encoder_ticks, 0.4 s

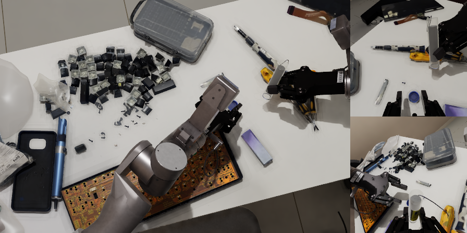R joints -1 53 -8 -81 45 23 66, 397 -250 78, 30 88 -37, 72 -46 -52, 18. L joints -18 12 57 -99 -22 44 2, 394 -156 50, 46 -68 -56, -83 -56 0, 34. Camera 113 31 1076, 26 -7 -96, -25 -97 0
2036,2651,1955,1123,2560,2308,2802,18,1842,2180,2694,921,1798,2545,2076,34

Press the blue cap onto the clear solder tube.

2036,2657,1948,1123,2568,2303,2798,0,1838,2167,2701,942,1802,2536,2076,34
